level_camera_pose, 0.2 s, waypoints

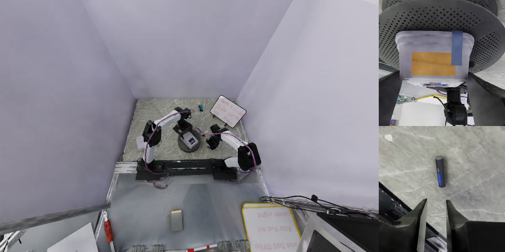R 232 926 320, -25 97 -2, 56 16 81, 23. L 2 851 407, 14 98 -16, 74 1 67, 84. Camera 972, 3 87 50, 100 -3 0
R558731330475597498556516581023 L501713352514598484574501567084

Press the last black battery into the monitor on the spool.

R556732333469595501547514587024 L497720352505598483573508567042
